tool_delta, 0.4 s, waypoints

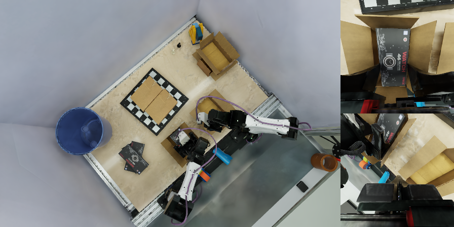R 229 1198 38, -47 85 -23, 9 31 95, 0. L 94 1278 -47, -38 83 42, 73 -1 68, 80. Camera 1353, 0 99 11, 100 0 0

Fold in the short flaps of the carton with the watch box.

R500500500 L478493530501492501490
